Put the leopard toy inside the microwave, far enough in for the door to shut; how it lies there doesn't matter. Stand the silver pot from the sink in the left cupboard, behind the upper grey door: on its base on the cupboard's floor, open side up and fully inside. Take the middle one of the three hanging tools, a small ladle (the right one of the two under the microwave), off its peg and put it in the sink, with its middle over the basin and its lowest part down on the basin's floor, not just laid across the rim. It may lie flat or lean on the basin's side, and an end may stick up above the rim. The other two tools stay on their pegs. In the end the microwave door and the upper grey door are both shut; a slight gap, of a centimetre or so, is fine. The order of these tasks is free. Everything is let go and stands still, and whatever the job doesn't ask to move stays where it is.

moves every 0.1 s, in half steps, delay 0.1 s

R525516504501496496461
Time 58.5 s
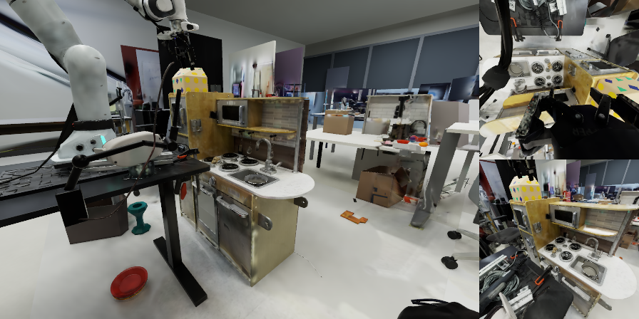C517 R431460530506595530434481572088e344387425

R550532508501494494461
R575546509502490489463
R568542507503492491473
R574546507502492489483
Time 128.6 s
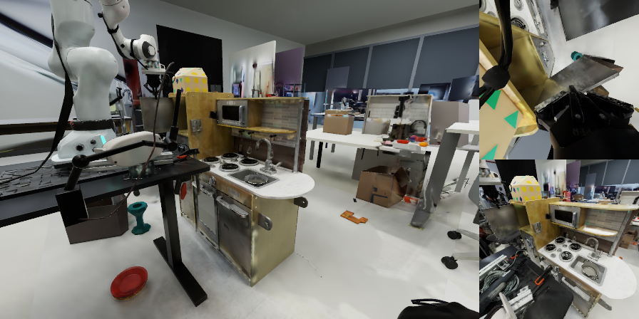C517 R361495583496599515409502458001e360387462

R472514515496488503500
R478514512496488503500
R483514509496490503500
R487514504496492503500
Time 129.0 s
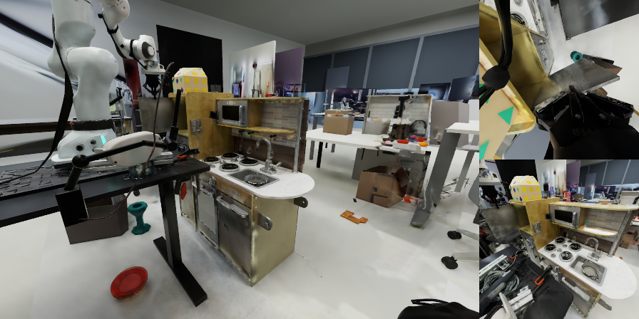C517 R358495585495599514410502455001e360387463

R489514504496492503500
R488514502496492503500
R488514502496492503500
R490514502496494503500
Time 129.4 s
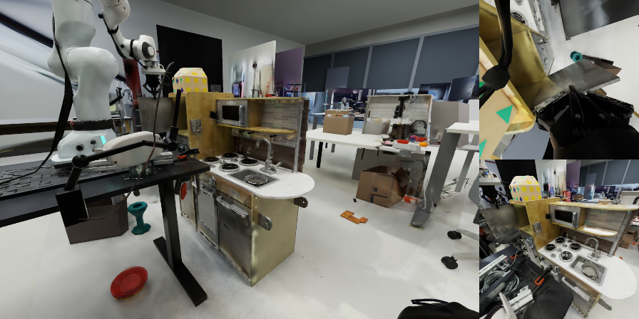C517 R358495585495599514411502454001e360387464

R492510501
R498506500
R500500500
hold
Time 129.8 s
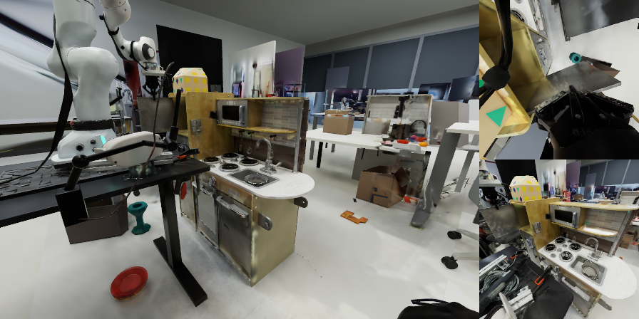C517 R357497585494599512412501452001e360388466

hold
hold
hold
hold
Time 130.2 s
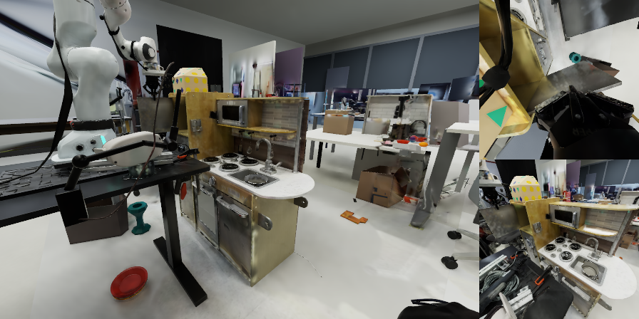C517 R357497585494599512412500452001e361388466

hold
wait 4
R521508480504502501500
R544516462507506503500
R566526446511508504500
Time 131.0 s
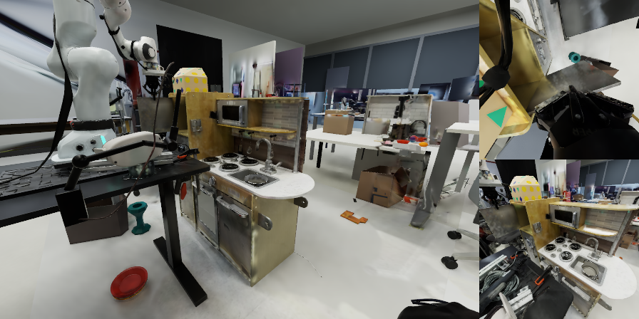C517 R357497585493599512412499452001e361388465

R561522453510506500500
R564524448512506500500
R564524446514508500500
R571528441516508501500
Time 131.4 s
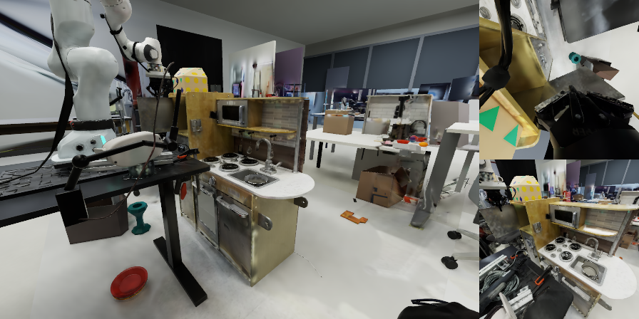C517 R365500578490598515411498455001e361387460

R561524451512506500500
R564524448512506500500
R566524446514508500500
R573528441516508499500
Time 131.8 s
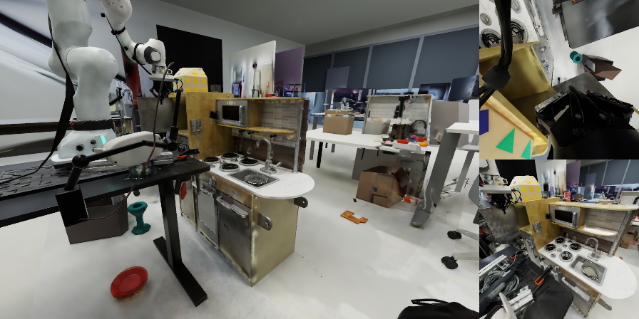C517 R374503571488597520409498458001e361385455

R561522451512508498500
R564522448512508498500
R566522448514508498500
R575526442516508497500
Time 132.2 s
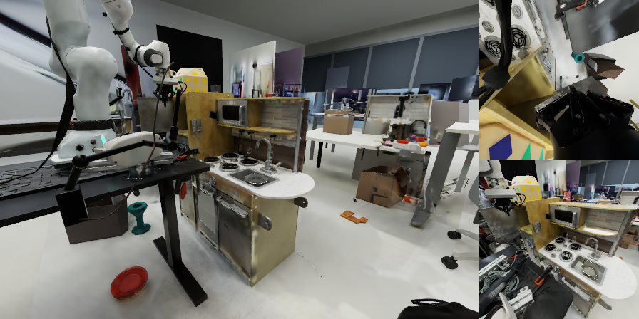C517 R382506564487596524408497461001e361385451

R563522451511506496500
R566522450511508496500
R570522449511510496500
R580526446514512498500
